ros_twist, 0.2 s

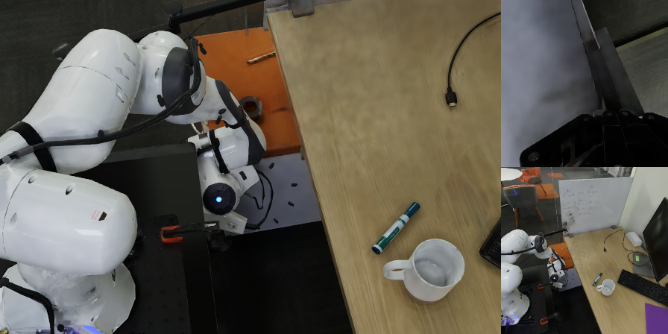R 411 -257 -320, 56 -7 -83, 33 93 15, 0. Camera -329 -210 1121, 47 -7 -88, -16 -99 0

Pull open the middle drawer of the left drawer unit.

twist: {linear: {x: 0.002, y: 0.117, z: 0.003}, angular: {x: 0.13, y: 0.07, z: 0.02}}
gripper: {position: 0.000}
